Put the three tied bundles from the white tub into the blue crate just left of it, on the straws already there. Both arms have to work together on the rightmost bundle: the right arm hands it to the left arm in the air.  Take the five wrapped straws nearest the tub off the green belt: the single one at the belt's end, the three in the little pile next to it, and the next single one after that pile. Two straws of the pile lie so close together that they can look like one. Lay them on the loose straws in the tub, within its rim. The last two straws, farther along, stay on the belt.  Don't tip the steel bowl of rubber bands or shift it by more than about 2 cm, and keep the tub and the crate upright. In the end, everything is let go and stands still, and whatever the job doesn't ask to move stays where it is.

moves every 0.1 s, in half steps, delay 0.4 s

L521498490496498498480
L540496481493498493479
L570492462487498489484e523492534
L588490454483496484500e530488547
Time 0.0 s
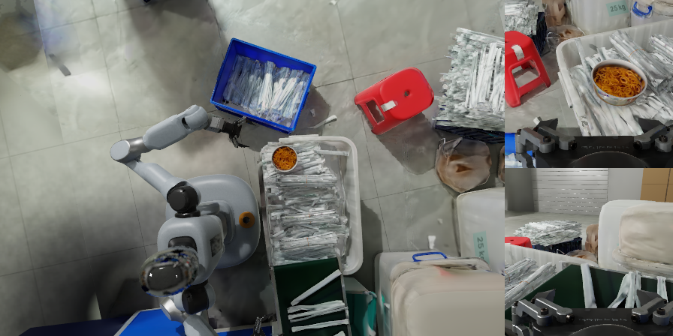C593 R516855069584524549550501414102e387869081 L486858285575562479471503404102e347826264

L596498436483496488500
L602500431483494490500
L603500419484496497500e572484577
L598506414484494503500e585458588
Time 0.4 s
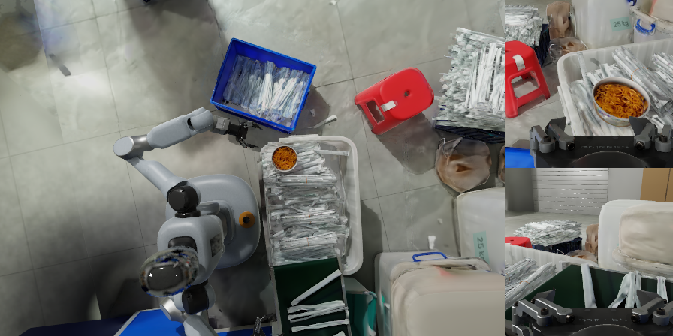C593 R516855069584524549550501414102e387869081 L497856281580555478475498403082e351826269

L587518405489494513500
L581524399492494519500
L576522392494496526500
L568528391495496532500
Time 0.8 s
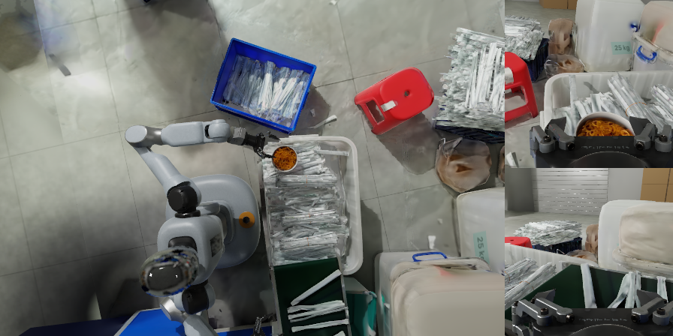C593 R516855069584524549550501414102e387869081 L519856268585548477481487403082e364825282

L557528405499494532500
L546528416503494532500
L533520441504498524500
L528510460503500514500
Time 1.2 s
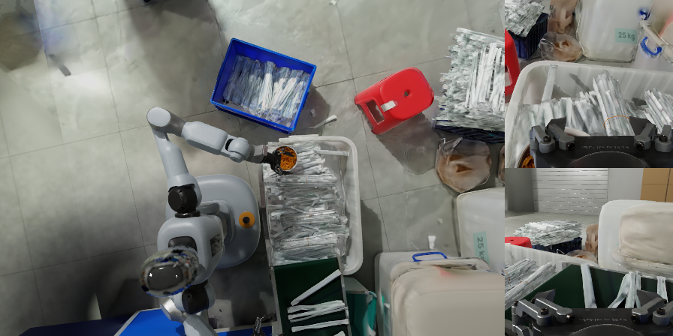C593 R516855069584524549550501414102e387869081 L535861248577560478491477403082e392812299

L513508485499498508500
L504502496e510504499
hold
hold
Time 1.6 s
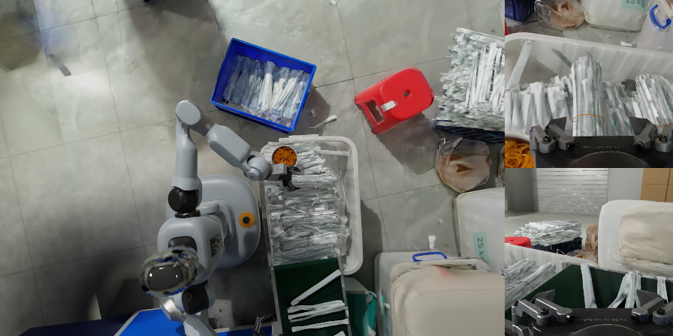C593 R516855069584524549550501414102e387869081 L543865233564574481499476403082e424793303

hold
hold
L514524501504500502500
L528550502506500505500
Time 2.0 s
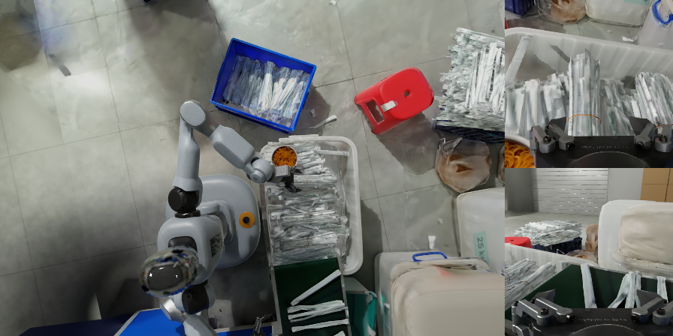C593 R516855069584524549550501414102e387869081 L544866231563576481499476403082e429791303

L538582499507500507500
L546600500509500509500
L538588499507500511500
L530564503505500508500
L516530501504500502460
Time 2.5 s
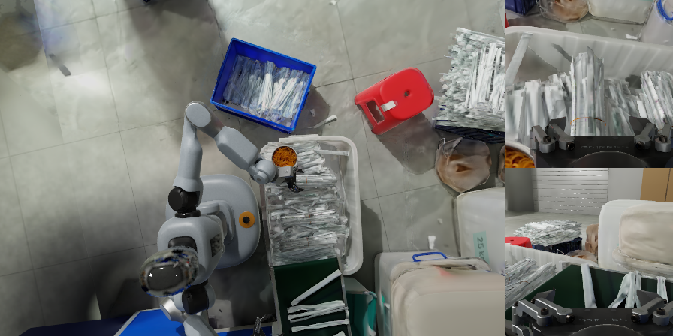C593 R516855069584524549550501414102e387869081 L548872232562577483500478402082e435790301

L504512498502500500460
L498504498500500500460
L496504496500500502460
L498502498500500502460
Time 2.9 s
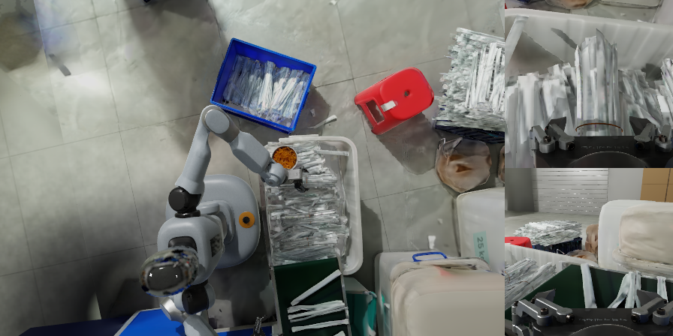C593 R516855069584524549550501414102e387869081 L555886232558581487501483401077e449789297

L498502498500500500460
L498502498500500500460
hold
hold
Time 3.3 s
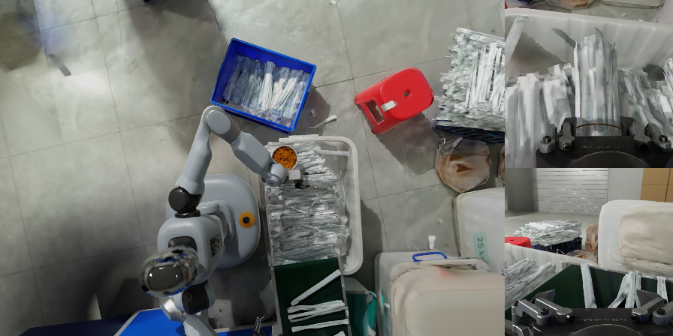C593 R516855069584524549550501414102e387869081 L556887232558581487501484401052e450789297

hold
L499476490
L502452482
L504408476498500498490
L506374478499496494490
L490372525499484490490
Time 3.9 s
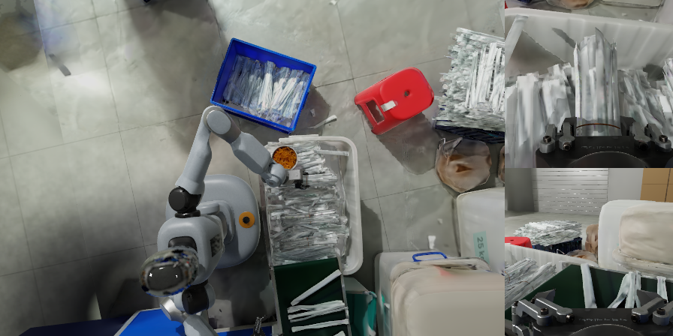C593 R516855069584524549550501414102e387869081 L555887232557581488502484401052e450789297

L468390569499474488490
L451420602497466490490
L446434608495466488490
L446444616495466488490
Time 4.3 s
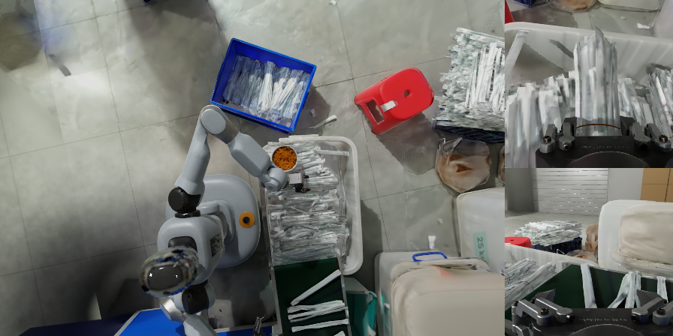C593 R516855069584524549550501414102e387869081 L553871229557581489505483402052e446785297

L446446616497466488490
L446452618497466488490
L445456620495466488490
L445474624495466488490
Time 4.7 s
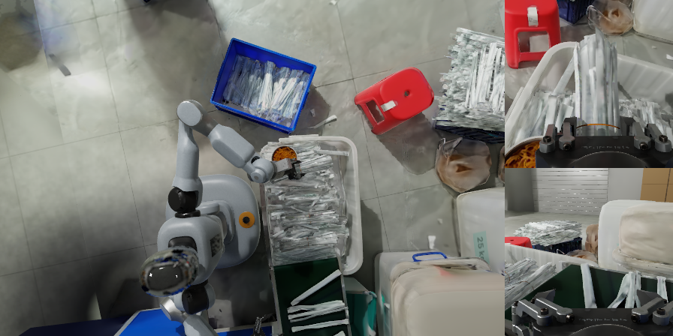C593 R516855069584524549550501414102e387869081 L543856250563578503527481406052e424791303

L447486628495468486490
L447512626495470486490
L449528626495472484490
L451552618493476485490
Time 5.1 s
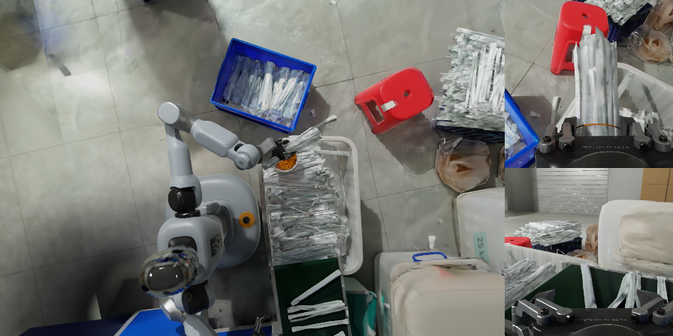C593 R516855069584524549550501414102e387869081 L531849275565574517548477416052e402807302

L452570616491478485490e416540446
L454586608491480485490e426524451
L454596608493482487490
L457602603493484489490
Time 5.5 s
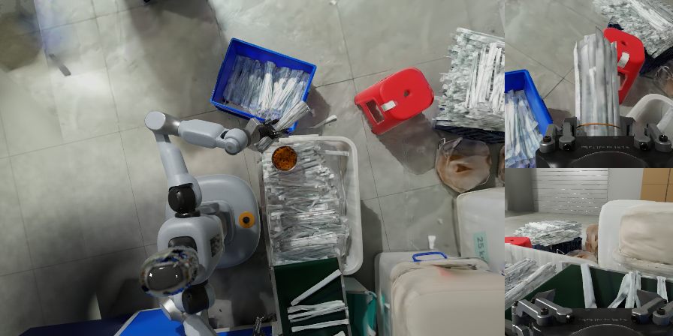C593 R516855069584524549550501414102e387869081 L521853301568567529561469427052e384824295

L457602605493484487490
L459602605495484488490
L457604605495482488490
L459602605493484487490
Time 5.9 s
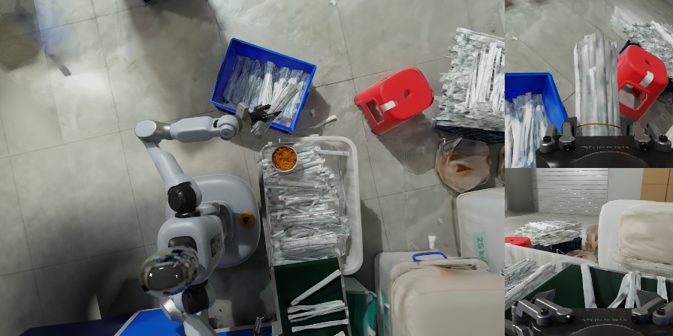C593 R516855069584524549550501414102e387869081 L513869322572561534565458437052e370830285

L459602605493484487490
L458600609495484488490
L459604605495484488490
L463612597494484495490
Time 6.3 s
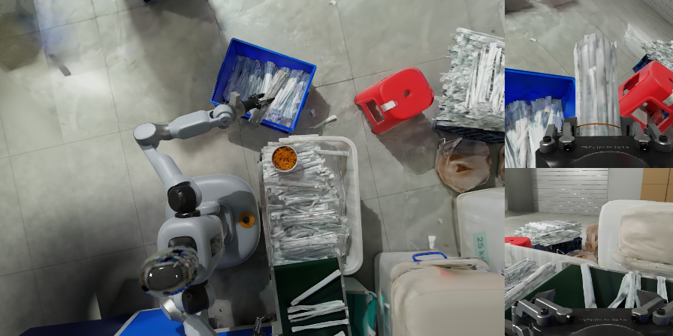C593 R516855069584524549550501414102e387869081 L506889341574555539566449445052e367835281

L468620588494484501490
L484624569495488510490
L491632555494488518490
L505636533494492528490
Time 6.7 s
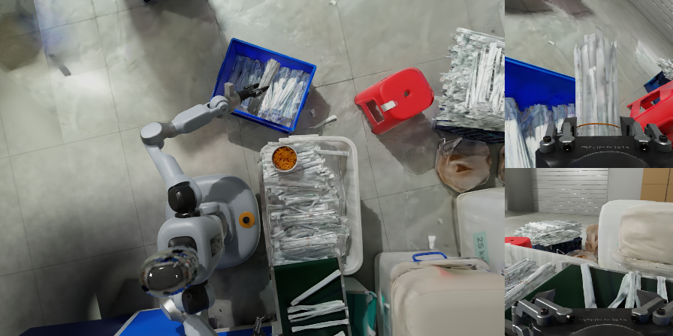C593 R516855069584524549550501414102e387869081 L499910361574550544567441454052e372841281

L512638519493494534490
L517620510493494532490
L518606506494494528490
L516580503494496518490
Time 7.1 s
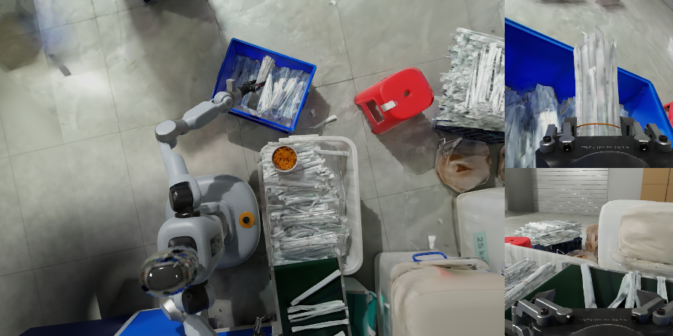C593 R516855069584524549550501414102e387869081 L495937373565560547576447462052e386850284

L510558505497498508490
L503544506
L502542504e542524482
L504522502
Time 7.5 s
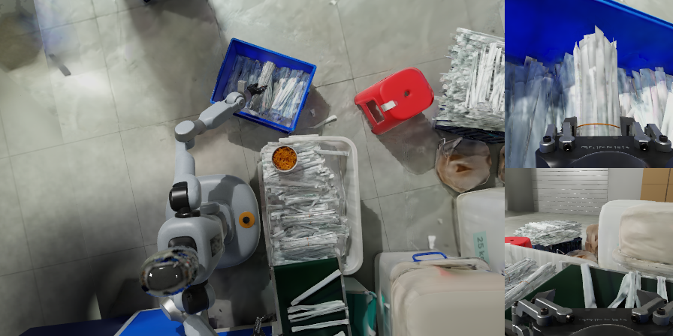C593 R516855069584524549550501414102e387869081 L497961374549575545587463467052e404859284

L504504502
L506496505
L506496503
L506496501
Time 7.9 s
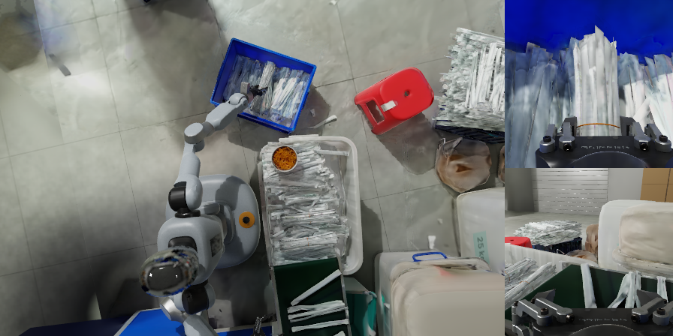C593 R516855069584524549550501414102e387869081 L497971374547576545588466467052e413863282

L506496501
L504498500
hold
hold
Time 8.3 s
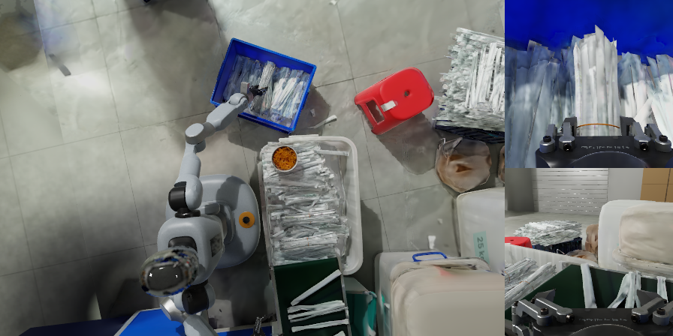C593 R516855069584524549550501414102e387869081 L497971374546576545588465468052e414864281

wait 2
L500498500500498502527
L500498500500498502527
L497476494500500500524
L487454489500500500508
L481416482
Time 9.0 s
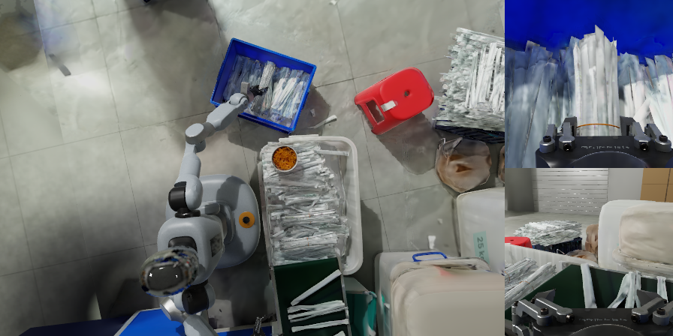C593 R516855069584524549550501414102e387869081 L498971374546576545588465468053e414864281

L482392472
L498374460504508500500
L508368451506512501500
L521370446506514501500e432454502
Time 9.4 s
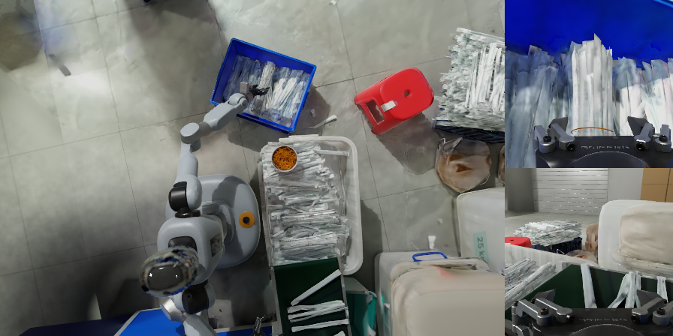C593 R516855069584524549550501414102e387869081 L496965373546576546589465469078e407861282

L529370444506516499500e446466497
L535372443506514499500
L535374443508514501500
L539372441508516499500
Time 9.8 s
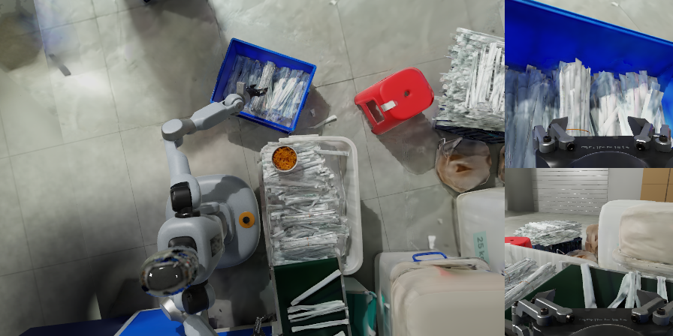C593 R516855069584524549550501414102e387869081 L495940366548575545587466465078e389850285

L535374443508516499500
L535374443508516499500
L537374441508516499500
L542382431508518499500
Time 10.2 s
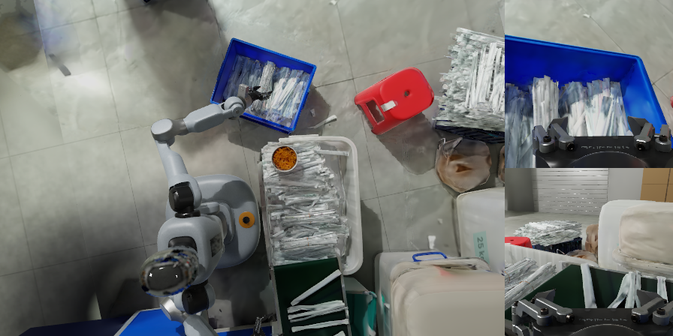C593 R516855069584524549550501414102e387869081 L502915355553573544583467455078e381844286

L545388424508518499500e506458523
L550404410504520500500e513450529
L553416400504522500500
L556436392502524500500
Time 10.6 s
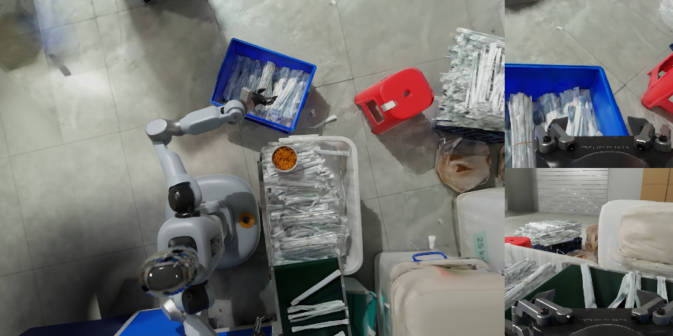C593 R516855069584524549550501414102e387869081 L509890344558570541577469445078e379839287

L558448385500524500500
L559462381498524502500e541442536
L559476377496526502500e547432536
L559484377496526502500
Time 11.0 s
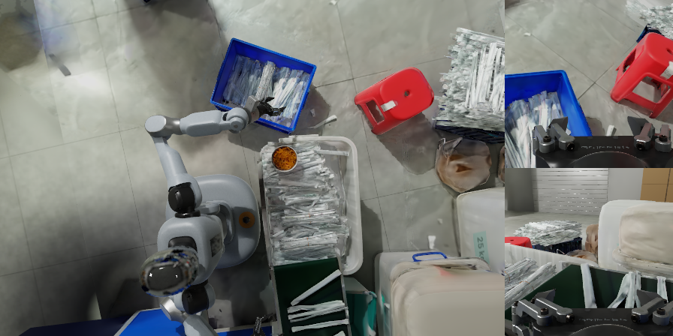C593 R516855069584524549550501414102e387869081 L519872325564569533568469434078e382831292

L557488377496524502500
L557488375498526502500
L557486377498526502500
L551492376498524504500
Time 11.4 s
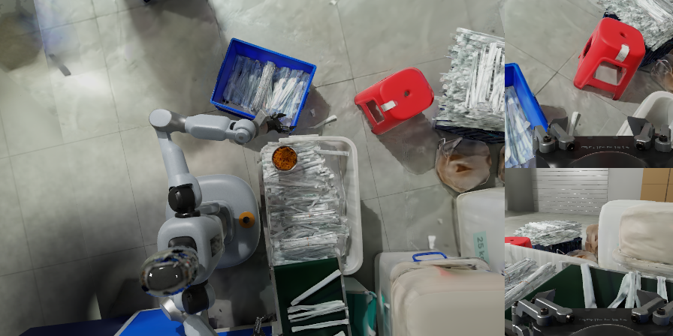C593 R516855069584524549550501414102e387869081 L532864301570569520555466424078e391820298

L545498373502522504500
L533510370505522507500
L524518366507522509500
L516526365509518509500
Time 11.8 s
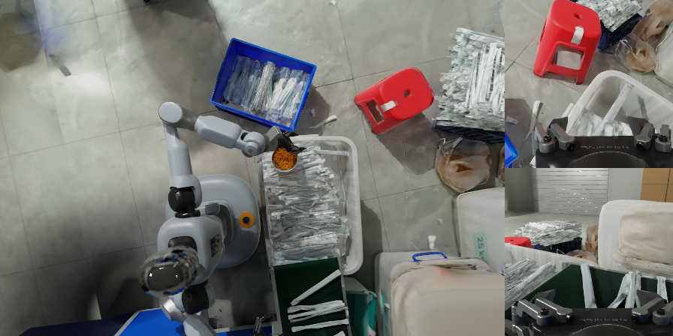C593 R516855069584524549550501414102e387869081 L545860276572569504541463417078e406804303

L508530364511518509500
L496542365517516512500e631454453
L490544367519512512500e638466440
L482550360519514514500
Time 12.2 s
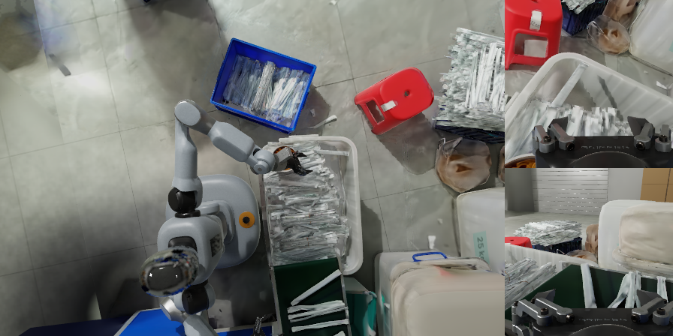C593 R516855069584524549550501414102e387869081 L553860249570571496529466411078e427786301

L482550364519514514500
L483548370519512512500
L485546372521510512500e628524395
L484544382519510512500e611544401
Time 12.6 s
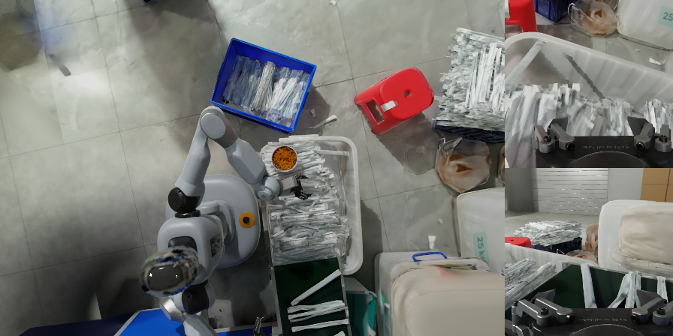C593 R516855069584524549550501414102e387869081 L553867222565576498523478405078e454776290

L486540386513510509500
L491530421511506507500
L493522445510504505500e543536448
L496512478506500503500e522532482
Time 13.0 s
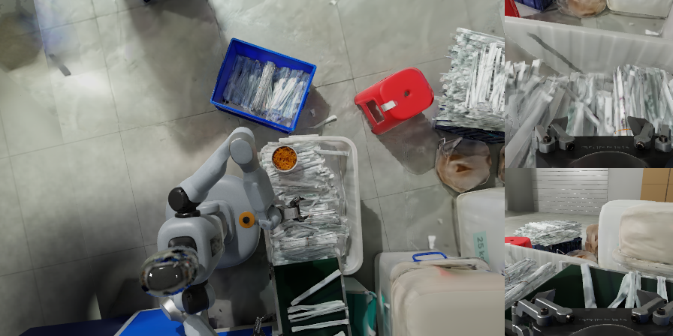C593 R516855069584524549550501414102e387869081 L551875197559581504516493402078e480774270

L493508491
L496502504
L494504503
L494504503
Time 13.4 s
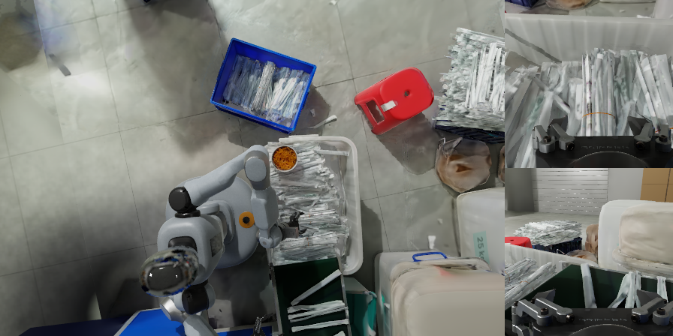C593 R516855069584524549550501414102e387869081 L550880181556582507512500401078e492779256

L494504503
L496504502
L496502500
hold
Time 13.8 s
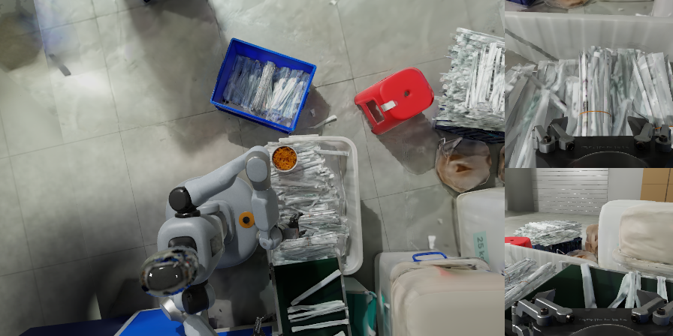C593 R516855069584524549550501414102e387869081 L550880181556582507512500401078e493781256

hold
hold
hold
L508526501
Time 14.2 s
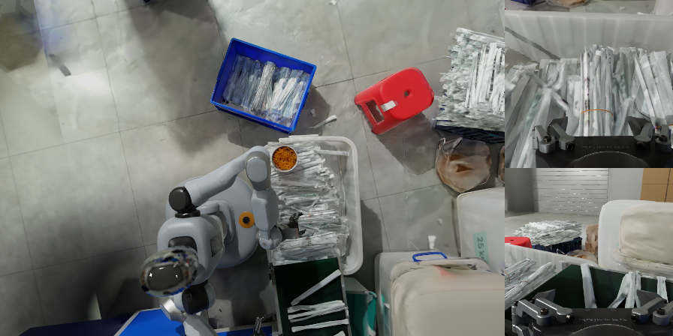C593 R516855069584524549550501414102e387869081 L549881181556583508512501401078e493781255

L516550503500500502500
L525582508498498504500
L533596509e518580498
L527584510500496502500e514578499
L516566505498496504500
L512530501498498502460
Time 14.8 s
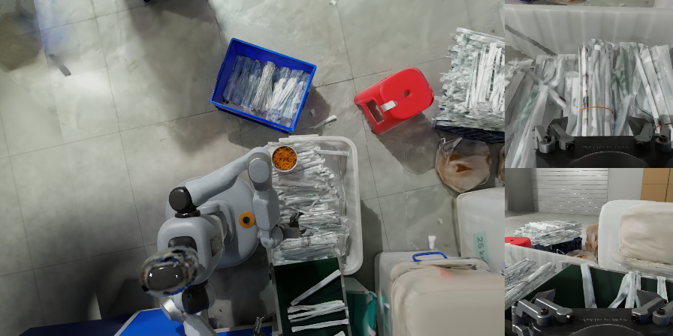C593 R516855069584524549550501414102e387869081 L551887181555583507512500401078e494785255

L506510503500498500460
L504500500500500500460
L502500500500500500460
L502500502500500500460
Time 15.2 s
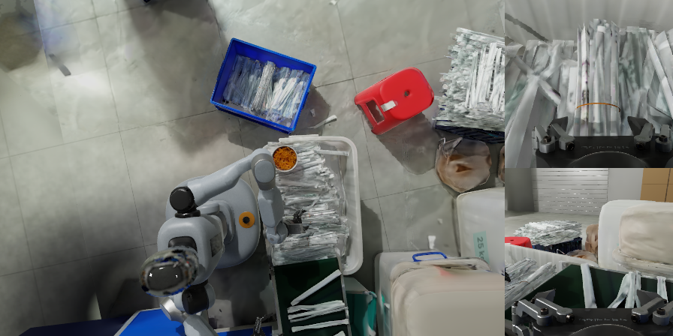C593 R516855069584524549550501414102e387869081 L555902182554584507513500401073e497797254

L502500502500500500460
R519496516510506499474 L504474502
R537492531520510496474 L506448505
R561484564531512493480e511524539 L511406513500498496490
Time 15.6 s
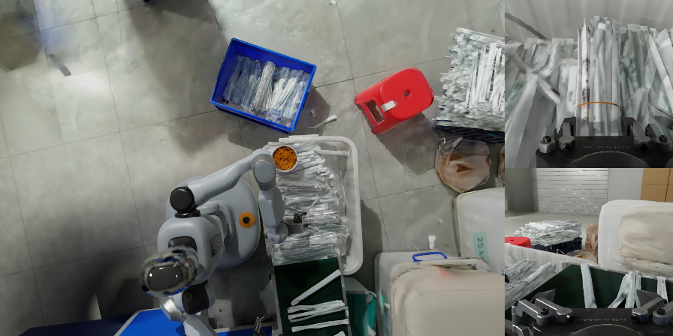C593 R516855069584524549550501414102e387870081 L556902182554584507513500401054e497797254

R577482579539516493494e516530550 L512382521501496494490
R581490603540512500500 L510378551499490486490e459452553
R584488614542510500500 L503384579500484480490e448456566
R584484622538504501500e550536551 L491408602500478478490
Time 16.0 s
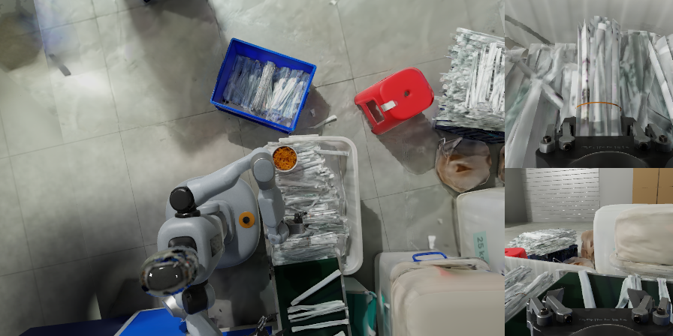C593 R522853072587518546545509411080e390873086 L556896183553585508514500401054e495794256

R580488623536500503500e532516507 L488418609500478474490
R569504629529492511500 L477434620500478478490
R563510634527486512500 L473440622500480482490e414458567
R557516633521482516500 L469444624497480484490e404458566
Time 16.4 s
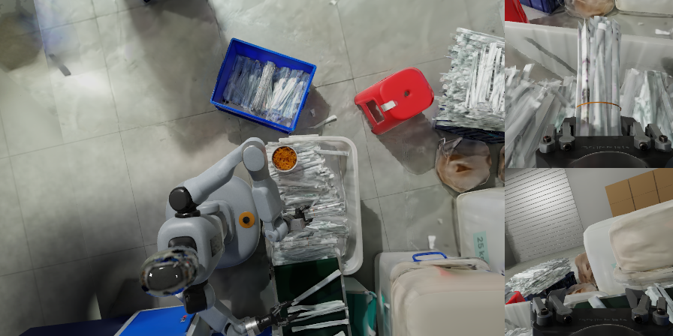C593 R539852091592506539535535413077e397881097 L557874196560579513524498403054e487784266

R555524631518480520500e567498426 L467446626499482484490
R539538626504482526500e573484402 L461454625497484488490
R524552619491482531500 L455462625497486492490
R506548595481486528500 L451466624497486494490e354530565
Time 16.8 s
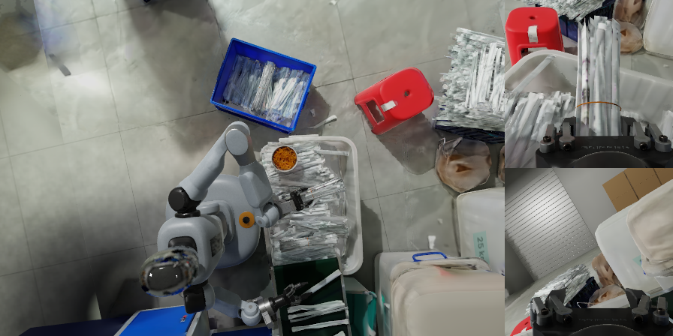C593 R553852115590504543534556424077e405883094 L554861220568569523539493408054e471778281

R496540568478490524500e578464414 L447470622494488497490e347548555
R487534551476490520500e569458418 L445474622494490497490
R485532539474492518500 L445478624492490497490
R481532530474494518500 L443492623492490499490
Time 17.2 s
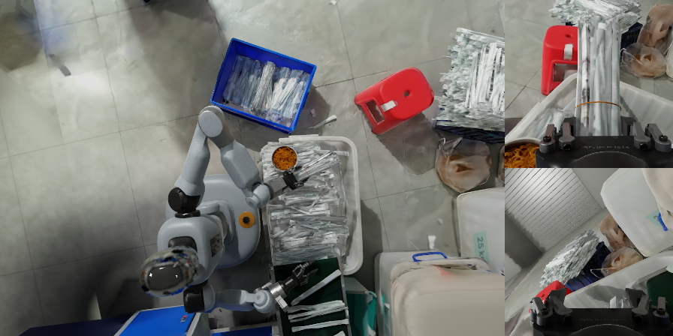C593 R560861137583521552529564428077e419880078 L546852247570564530548488413054e445780296

R479528530477494516500e572462456 L447496626492488497490
R480528524475496514500e574462462 L449512626494486495490
R480530520473496516500 L453520626495484492490
R480524518475494514500 L453540622495484492490
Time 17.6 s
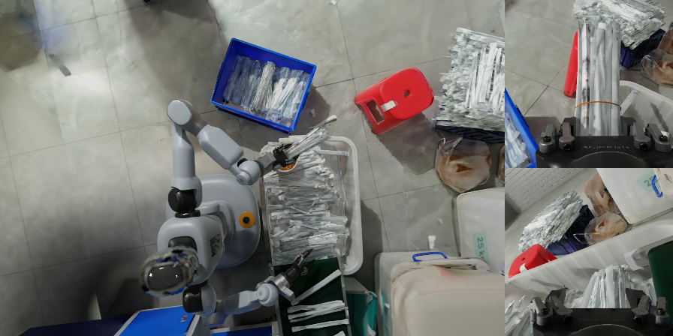C593 R557870146575544550522555420077e434874065 L534848272568566533554485417054e414797303

R485516515479496510500e566470486 L455554623495484492490
R485518509481498508500e558466481 L458572617497482490490
R487518509483498509500 L462582613497482488490
R493510505490498505500 L465600601497482490490e453516468
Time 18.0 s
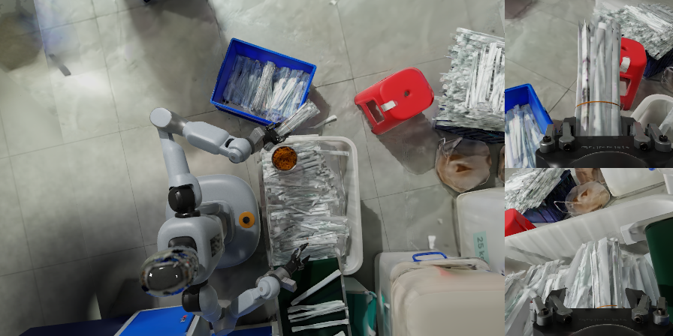C593 R553877150567561542517542411077e447868059 L524852298567564536560480423054e390821298

R499500506e524466476 L467604602499480490490e468506477
Re521454464 L468610596499482490490
R502500496 L467612598499482488490
L469610598499482488490
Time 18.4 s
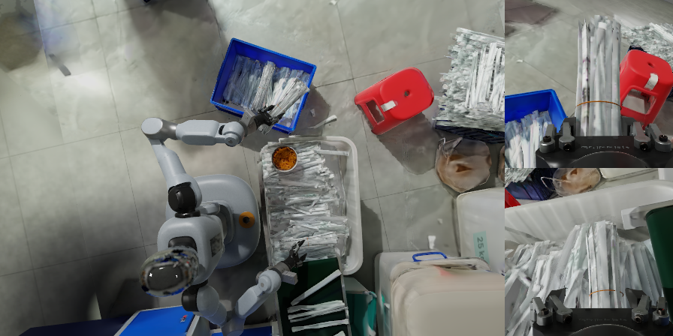C593 R550881151562571535516532407077e457863057 L518865321569558543567473430054e376832288

Re514464475 L469610598499482488490
Re519450468 L474614592499482494490
R503500494 L476620586496482498490
L492624570493484507490
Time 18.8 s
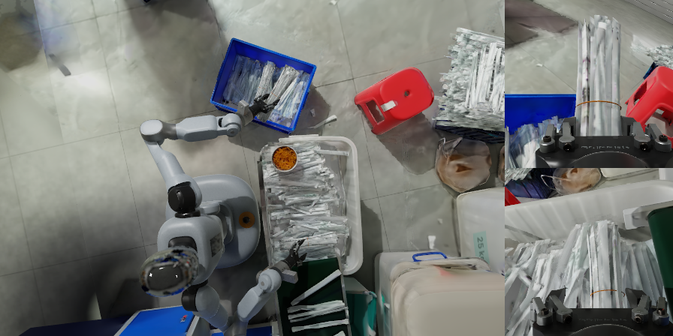C593 R550881152562571534516531406077e461858054 L513885341569551552572466439054e373835285

Re514458475 L497632556491484515490
Re519450472 L513632535488488525490
R502500496 L518636522485488535490
L528634504483490539490
